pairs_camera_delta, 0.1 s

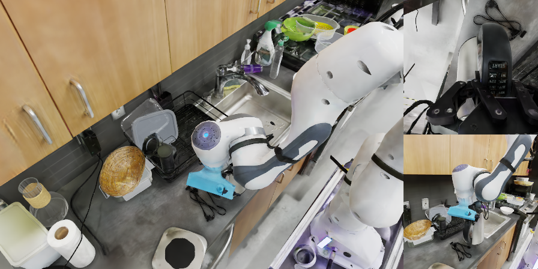R 72 121 968, 18 35 92, -92 -27 28, 41. Camera 1052, 0 -65 -76

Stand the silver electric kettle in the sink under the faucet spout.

position x=+52 y=-60 z=+40 rotation rx=+0.6 ry=-4.1 rz=-1.8 grip=-31
